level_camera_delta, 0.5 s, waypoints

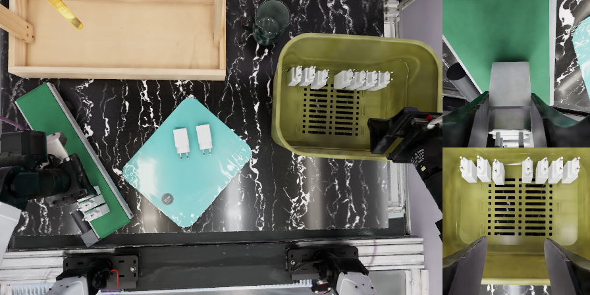R 333 466 54, 2 63 78, 100 0 -3, 56. L -315 652 -105, 2 100 -7, 93 0 37, 36. Camera 741, 4 100 1, 100 -4 0

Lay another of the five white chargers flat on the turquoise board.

R500499501500500500499 L540429533547508512489
